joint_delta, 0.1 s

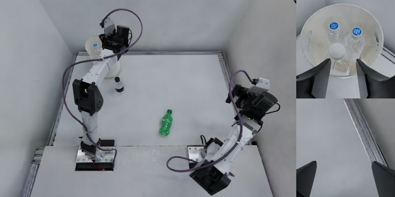R joints -43 40 44 -29 -24 -7, 232 -429 264, 88 -26 -39, -30 -95 -5, 88. L joints -20 120 119 -32 -56 -29, 548 246 303, 72 62 -31, 66 -75 0, 42. Camera -160 18 956, 48 0 -88, 0 -100 0

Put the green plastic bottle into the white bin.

R500500500500500500501 L458438438459534488500
